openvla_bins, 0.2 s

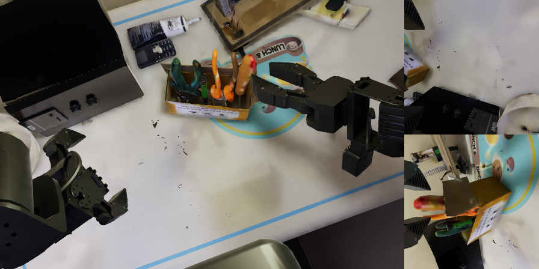R 115 -106 822, -64 -40 66, -75 51 -43, 43. L -173 52 785, 11 -19 98, -59 -80 -9, 108. Camera 970, 0 -24 -97

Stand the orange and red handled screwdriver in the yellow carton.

154 137 111 128 127 128 191 128 128 128 128 128 128 254
